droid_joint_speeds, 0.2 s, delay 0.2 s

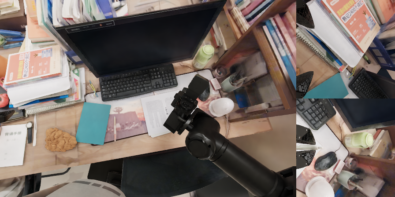R joints -43 -62 69 -125 -102 0 -82, 472 -284 180, 62 -32 -72, -41 -91 5, 11. L joints 30 28 46 -146 -30 74 -94, 267 445 234, 50 -22 -83, -38 -92 2, 92. Camera 250 -125 780, 25 4 -97, 18 -98 1

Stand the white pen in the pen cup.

[0.06, 0.02, 0.00, 0.48, 0.62, -0.43, -0.09, 1.00, 0.00, 0.00, 0.00, 0.00, 0.00, 0.00, 0.00, 0.00]
